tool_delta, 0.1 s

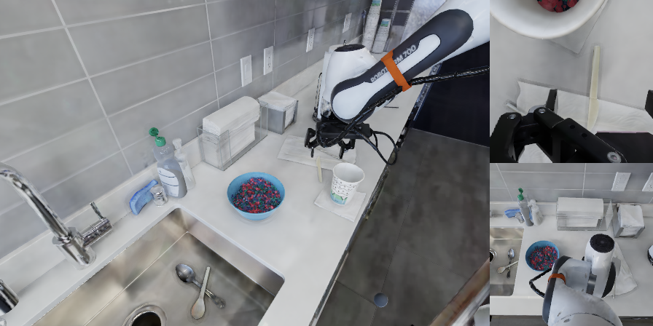R 252 496 626, 3 100 4, -99 2 16, 88. Camera 584, -3 63 77, 100 4 0

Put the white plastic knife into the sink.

R491508519497503499501
